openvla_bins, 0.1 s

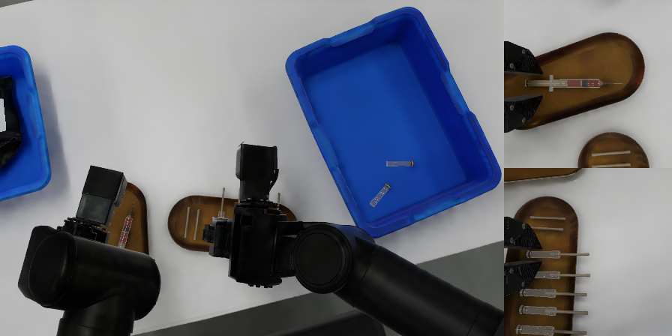R -47 103 995, -23 5 97, 97 10 22, 14. L -215 156 976, -1 19 98, 97 24 -4, 26. Camera 1021, 0 -19 -98

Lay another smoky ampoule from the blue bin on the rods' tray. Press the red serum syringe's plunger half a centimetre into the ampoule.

128 128 128 128 128 128 36 127 126 128 128 128 127 66
